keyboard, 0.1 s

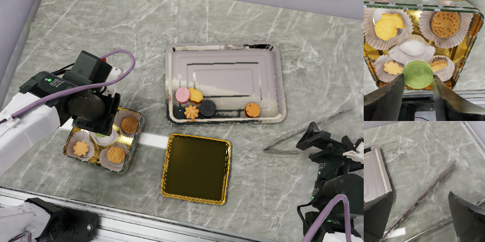R 358 650 126, 37 18 91, 92 9 -39, 83. L -207 670 149, 4 99 13, 96 -1 -27, 42. Camera 767, -1 97 24, 100 1 0

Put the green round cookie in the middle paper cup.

L> a1 f2 x13
